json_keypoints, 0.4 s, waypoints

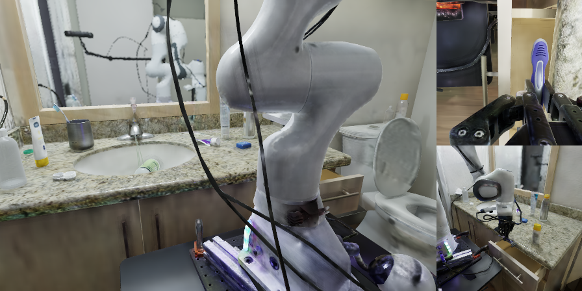R 254 -236 14, 0 0 -100, 100 -5 0, 15. Camera -332 271 306, 88 -36 -30, -38 -93 0
{"arm": {"points": [253.8, -236.1, 134.4, 236.4, -235.6, 14.4, 270.9, -237.2, 14.3]}}

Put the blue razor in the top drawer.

{"arm": {"points": [251.9, -234.8, 133.7, 213.8, -233.0, 13.7, 289.6, -236.7, 13.6]}}
